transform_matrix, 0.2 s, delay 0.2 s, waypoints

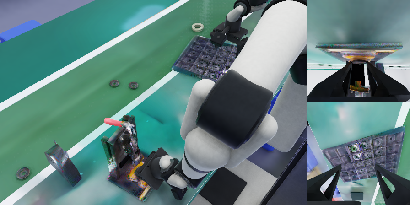R 299 -185 145, -3 0 -100, 100 -2 -3, 89. L 244 368 32, 62 9 -78, -14 99 0, 38. Camera -41 650 762, 44 -52 -73, -76 -65 0
right matrix: 0.022 0.999 -0.031 0.299 1.000 -0.022 0.000 -0.185 -0.001 -0.031 -1.000 0.145; gripper: 0.089
left matrix: -0.772 -0.139 0.621 0.244 -0.109 0.990 0.086 0.368 -0.627 -0.001 -0.779 0.032; gripper: 0.038

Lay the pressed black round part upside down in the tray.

right matrix: 0.045 0.998 -0.037 0.302 0.997 -0.043 0.057 -0.180 0.055 -0.039 -0.998 0.146; gripper: 0.056
left matrix: -0.770 -0.138 0.623 0.240 -0.106 0.990 0.088 0.368 -0.630 0.002 -0.777 0.039; gripper: 0.028
